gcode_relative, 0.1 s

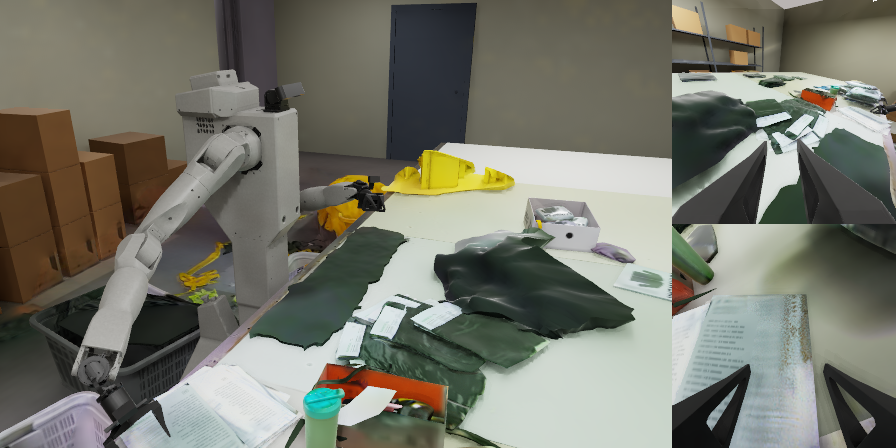R 233 -963 29, 72 -13 -68, -43 -85 -30, 88. L 450 130 271, 64 -77 -8, -76 -64 11, 35. Camera 928 -1651 881, -32 88 -34, 94 34 0

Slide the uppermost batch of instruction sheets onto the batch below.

T1 G91 G1 X0.3 Y0.3 Z-1.7 A0.0 B0.0 C0.0 S89.8
T2 G91 G1 X0.0 Y0.0 Z0.0 A0.0 B0.0 C0.0 S36.1
